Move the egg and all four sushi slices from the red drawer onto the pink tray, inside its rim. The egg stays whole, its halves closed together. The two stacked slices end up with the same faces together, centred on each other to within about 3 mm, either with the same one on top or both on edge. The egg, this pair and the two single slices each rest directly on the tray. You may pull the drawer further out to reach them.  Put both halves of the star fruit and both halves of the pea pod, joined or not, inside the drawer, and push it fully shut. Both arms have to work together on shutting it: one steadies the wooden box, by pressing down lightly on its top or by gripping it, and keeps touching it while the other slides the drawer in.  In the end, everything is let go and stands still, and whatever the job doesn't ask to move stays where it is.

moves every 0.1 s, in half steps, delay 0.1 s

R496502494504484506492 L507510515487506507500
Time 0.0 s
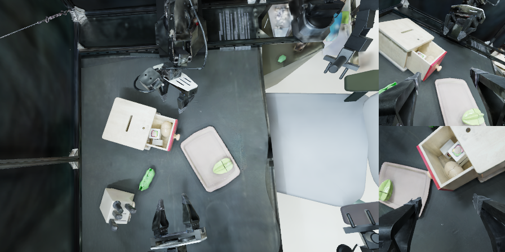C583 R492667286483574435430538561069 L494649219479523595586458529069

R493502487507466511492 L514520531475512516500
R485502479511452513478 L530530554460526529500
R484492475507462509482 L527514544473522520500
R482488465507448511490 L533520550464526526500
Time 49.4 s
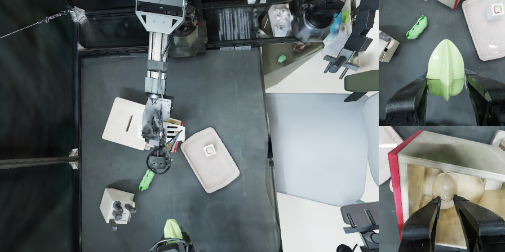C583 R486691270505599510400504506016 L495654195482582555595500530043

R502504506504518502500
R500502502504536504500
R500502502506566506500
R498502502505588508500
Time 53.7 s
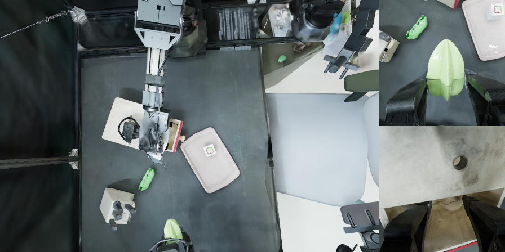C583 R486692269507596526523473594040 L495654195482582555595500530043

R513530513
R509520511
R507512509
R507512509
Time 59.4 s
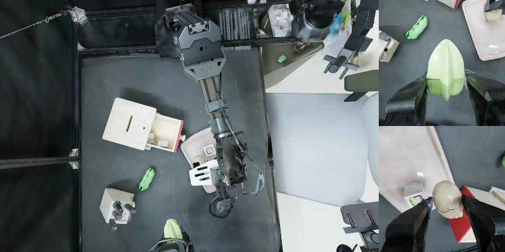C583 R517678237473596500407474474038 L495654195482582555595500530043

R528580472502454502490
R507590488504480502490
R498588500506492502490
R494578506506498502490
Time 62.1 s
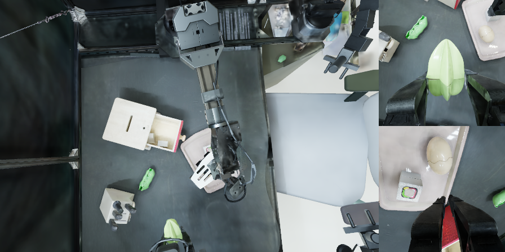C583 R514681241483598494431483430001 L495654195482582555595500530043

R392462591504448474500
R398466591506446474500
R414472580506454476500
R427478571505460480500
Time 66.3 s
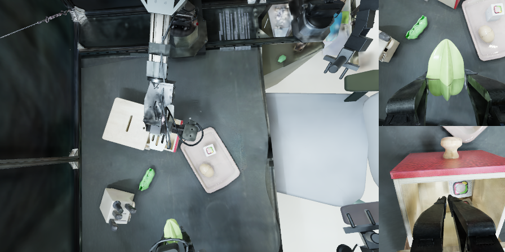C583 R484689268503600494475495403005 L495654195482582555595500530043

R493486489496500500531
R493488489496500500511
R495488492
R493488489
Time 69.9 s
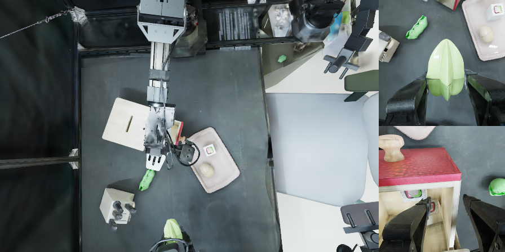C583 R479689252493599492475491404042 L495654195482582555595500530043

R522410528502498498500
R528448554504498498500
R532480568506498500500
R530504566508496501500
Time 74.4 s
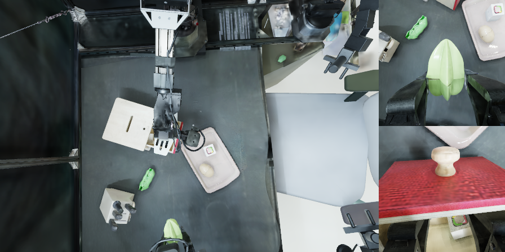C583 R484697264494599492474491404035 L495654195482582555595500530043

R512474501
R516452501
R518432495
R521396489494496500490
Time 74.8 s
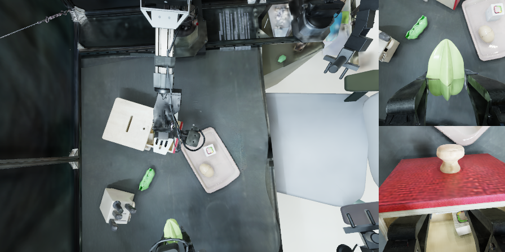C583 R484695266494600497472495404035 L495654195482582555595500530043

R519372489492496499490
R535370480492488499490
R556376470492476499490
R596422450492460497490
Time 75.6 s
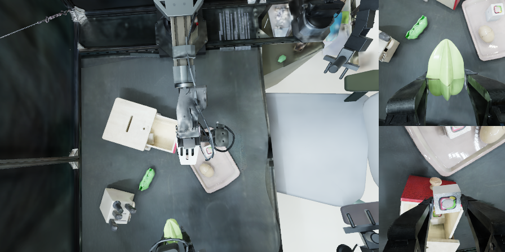C583 R505676257498600493501493400035 L495654195482582555595500530043

R546596473496482498490
R525584488498490498490
R516570497
R512552499
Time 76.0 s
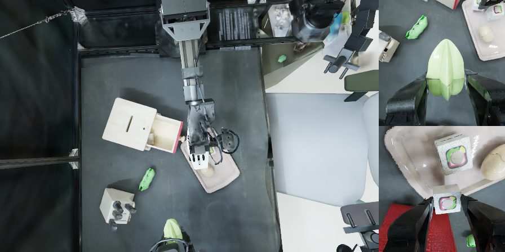C583 R511692252500600491510491401035 L495654195482582555595500530043

R512540501
R512520499
R512508501
R512502501500496500514
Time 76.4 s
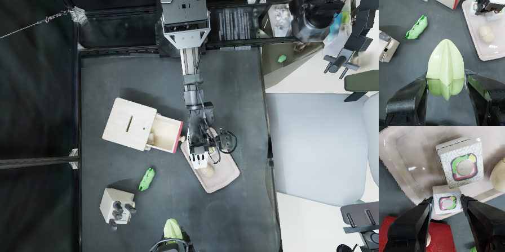C583 R511699252500600491510491401035 L495654195482582555595500530043

R510500501500496500508
R512498501500496500505
R510498501
R510498499
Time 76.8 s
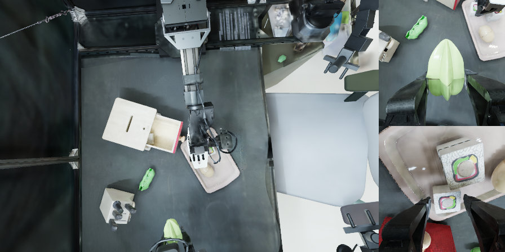C583 R511699252500600491511491401043 L495654195482582555595500530043

R506498500
R504498498
hold
hold
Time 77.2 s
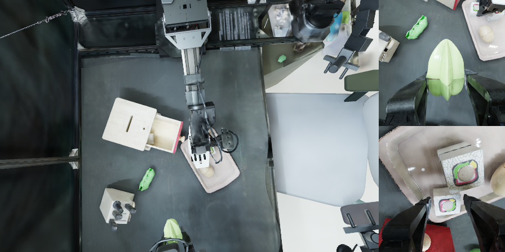C583 R512699253500600491512491401043 L495654195482582555595500530043

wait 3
R498470500
R498442500
R488400501498506504482
R474366502495512508482
R431374517499528518466
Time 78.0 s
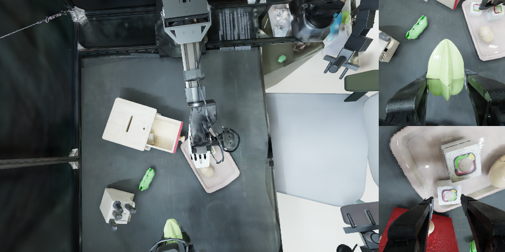C583 R511691254498600494511494401031 L495654195482582555595500530043

R390396533502542528475
R371434539504548530489
R369460537504548530500
R398478531502538524500
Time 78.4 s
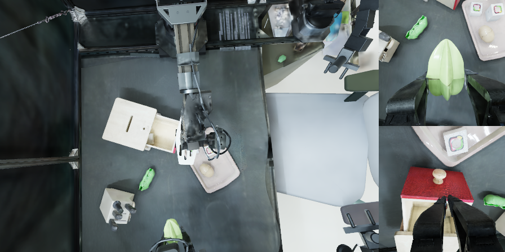C583 R496677260482598500488497401000 L495654195482582555595500530043

R424486527503526518500
R455488517501514510500
R473490510500508506500
R486490505
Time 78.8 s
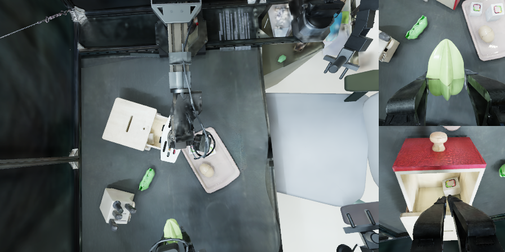C583 R485676263473596505475498403000 L495654195482582555595500530043

R488490503
R490490503
R490490503
R490492503
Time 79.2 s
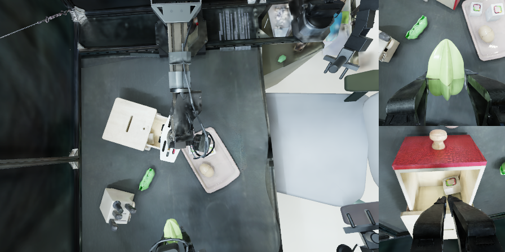C583 R485675263473596505475498403000 L495654195482582555595500530043

R494496504
hold
hold
hold
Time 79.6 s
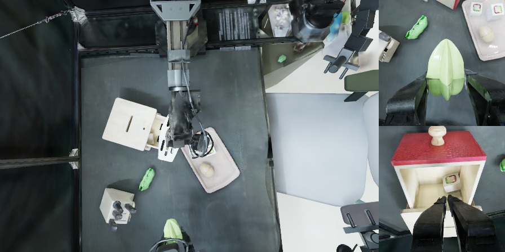C583 R484674264472596505474497404000 L495654195482582555595500530043

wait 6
R492506497501500510500
R482510497501500518500
R474524496502498534500
R470534492505496546500
R472544492505494544500
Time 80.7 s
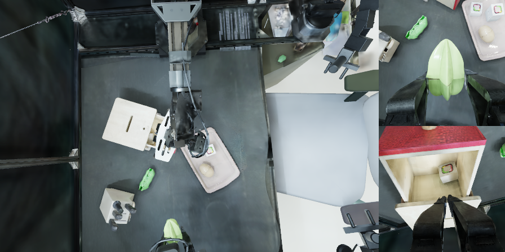C583 R478675263459591504472491404000 L495654195482582555595500530043

R472546492506494536500
R466554496505494520500
R468562498505494510500
R476558500504496504500
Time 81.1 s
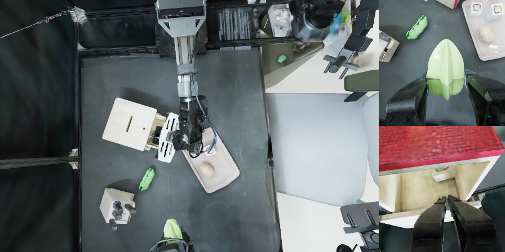C583 R473681262443582504476487404000 L495654195482582555595500530043

R478552505
R484544503
R490544503
R496532502
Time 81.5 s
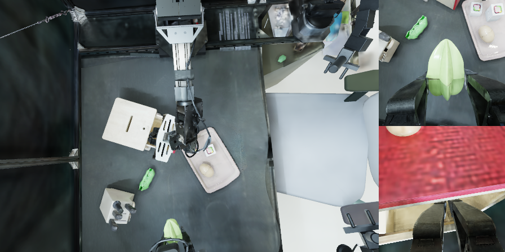C583 R470687262442581503477487404000 L495654195482582555595500530043

R498524504
R500516502
R500514502
R500514502
R500516504
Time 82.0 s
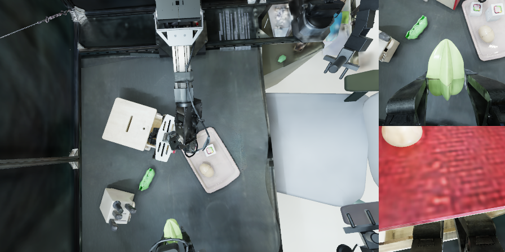C583 R470689262442581503477487404000 L495654195482582555595500530043

R514512505501498488500
R530508506496498476500
R542504505492498467500
R550502505492498463500
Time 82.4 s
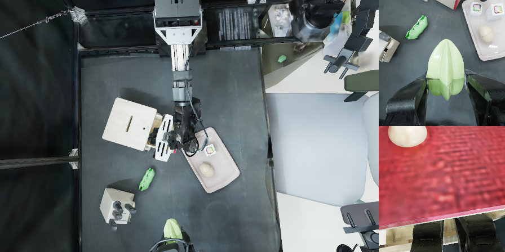C583 R471690262447585501477487403000 L495654195482582555595500530043

R554500502496500472500
R552496499497502478500
R548490495497500486500
R551482487497498488500
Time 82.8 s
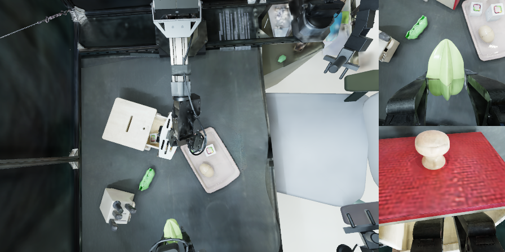C583 R479692264461592501474491404000 L495654195482582555595500530043

R539478485497496492500
R525478484494496496500
R517460483491496491500
R517442485491496485500
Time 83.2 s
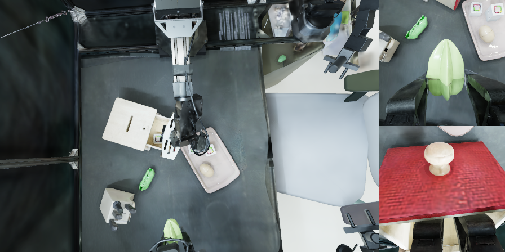C583 R482691264465594502474493404000 L495654195482582555595500530043

R508416476487498479514
R496402470487498477510
R484418447487500481538
R477442430489502487531
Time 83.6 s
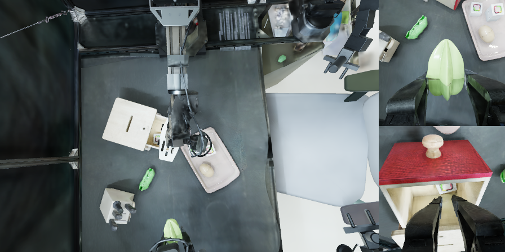C583 R483681261475597499475493403017 L495654195482582555595500530043

R482464435493500491519
R487480449496500494500
R496488468
R499488480
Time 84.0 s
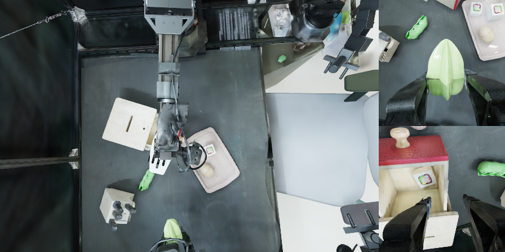C583 R480676252480598497474491404041 L495654195482582555595500530043

R503490488
R503490490
R501490490
R503492490
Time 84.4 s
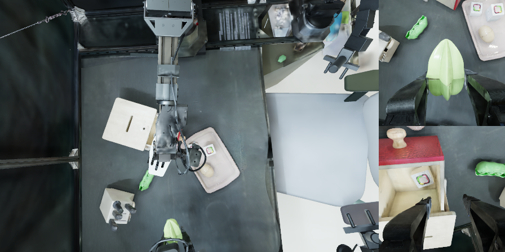C583 R480676251480598497474491404042 L495654195482582555595500530043

R501494492
R500496496
hold
hold
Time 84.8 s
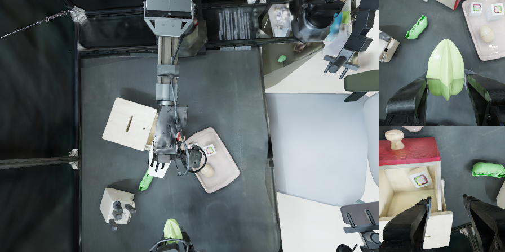C583 R480675250481598496474490404042 L495654195482582555595500530043

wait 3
R492520501500500504500
R488542503502500506500
R484568505
R483586509
R482582507
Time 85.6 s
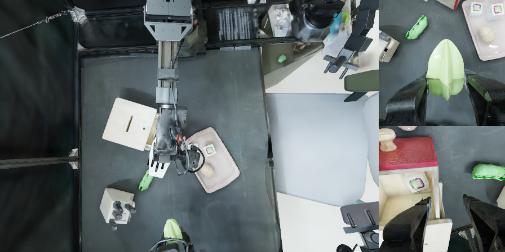C583 R478681249479598494475489404042 L495654195482582555595500530043

R484572505
R488556505
R492546505
R495528508
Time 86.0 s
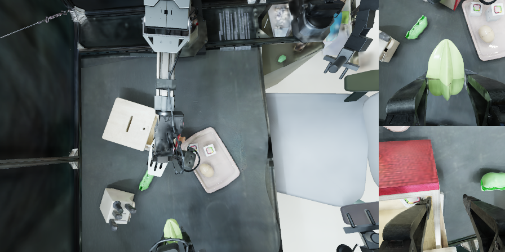C583 R476692249478598495475489404042 L495654195482582555595500530043

R497516508
R503512518
R502512526
R506512530
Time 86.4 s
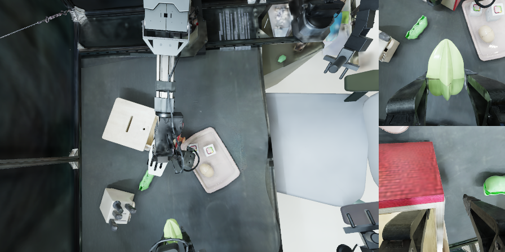C583 R475695250478598495475490404042 L495654195482582555595500530043

R506502528
R505494520
R503490512
R506472504
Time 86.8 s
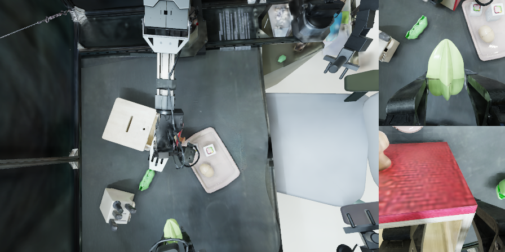C583 R476697253479598497475491404042 L495654195482582555595500530043

R508452499
R515420493
R521394487
R528392504
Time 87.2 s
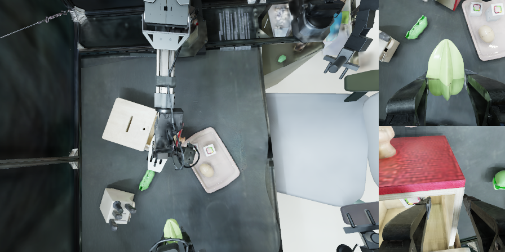C583 R475690253478598498473492404042 L495654195482582555595500530043

R537398522498496500500
R537436549502496500500
R534468568504498500500
R528494568506498500500
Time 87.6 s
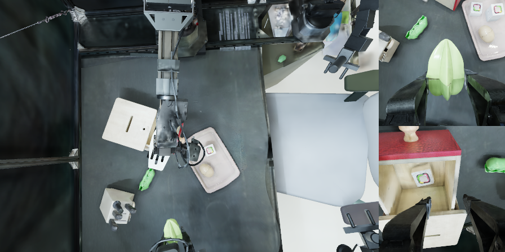C583 R479677257478598499473493404042 L495654195482582555595500530043

R520500555
R516498531
R513500517
R511498511
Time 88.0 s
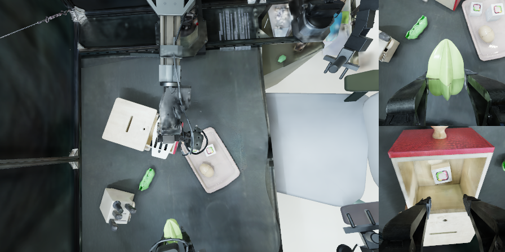C583 R481677265478598501473495404042 L495654195482582555595500530043

R509496509
R510496507
R510496507
R508496505
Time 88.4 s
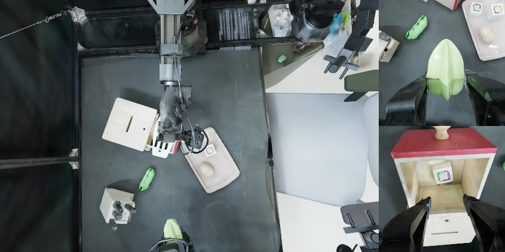C583 R482677265478598501474495404042 L495654195482582555595500530043

R506498502
hold
hold
hold
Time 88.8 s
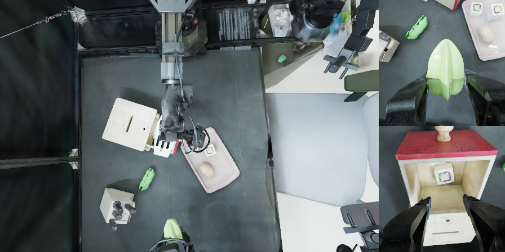C583 R482676266478598501474495404042 L495654195482582555595500530043

hold
R494520502
R490538503502502500500
R486562503
R482582505
R476582504506502498500
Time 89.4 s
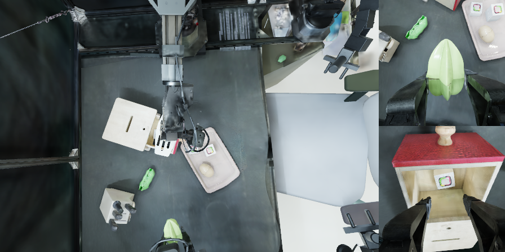C583 R482682266478598499475494403042 L495654195482582555595500530043

R476574504506502498500
R478560507506504500500
R482554505
R484548505
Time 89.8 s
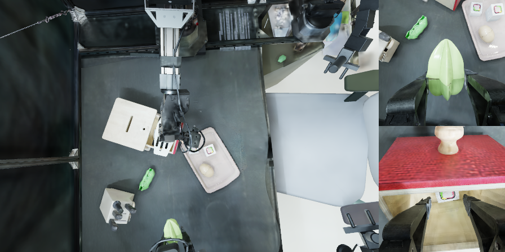C583 R480692266478598501474495403042 L495654195482582555595500530043

R484546505
R485534507
R489524507
R489518507
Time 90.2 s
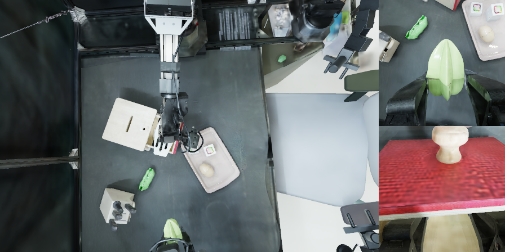C583 R479696266478597500474495403042 L495654195482582555595500530043

R491516507
R491516507504502498485
R489516507504502498485
R492510503502502498491
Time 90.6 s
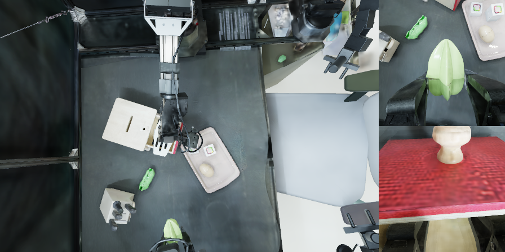C583 R478697266478598501474495404036 L495654195482582555595500530043

R496510506502502498492
R496510506502500500492
R496510504
R496508504
R496510504
R496510506
R496510504
R498510504
R496510504
R496508504
R496510504
R496510506
R496510506
R496510504
R510496501
R524480496
R537466492
R547450483
R543418483
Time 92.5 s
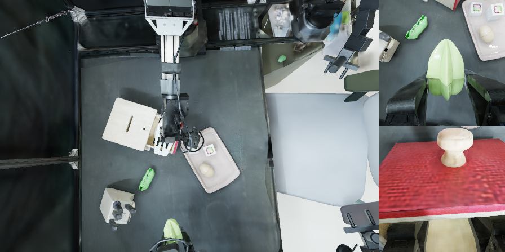C583 R480695267478597505472498404036 L495654195482582555595500530043

R535388482
R535366480494494498490
R540356477494490498490
R581408453494474498490
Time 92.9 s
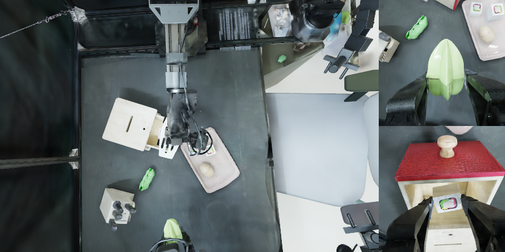C583 R486679265478597505473499404036 L495654195482582555595500530043

R619458432492460497490
R646498420494450498490
R652516418496448498490
R650516416496448498490
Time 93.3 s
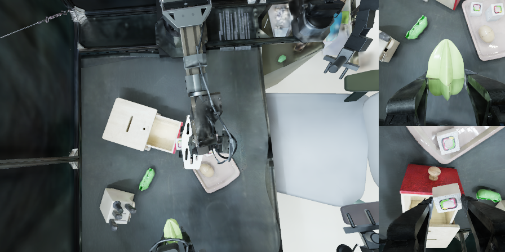C583 R504673255479598498495497400036 L495654195482582555595500530043

R648516418498450498490
R639514423496454498490
R633512431496456496490
R596522448496468496490
